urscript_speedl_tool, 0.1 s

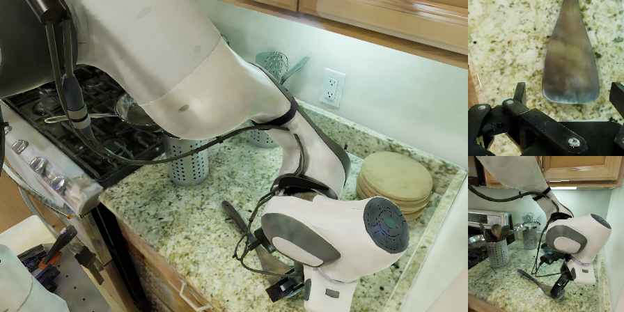R 118 647 339, -20 94 29, 83 1 55, 88. Camera 706, 0 67 75, 100 0 0

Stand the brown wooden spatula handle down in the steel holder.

speedl(in_tool([0.002, -0.003, 0.001, 0.00, 0.00, 0.00]), a=5)
rq_move(0)
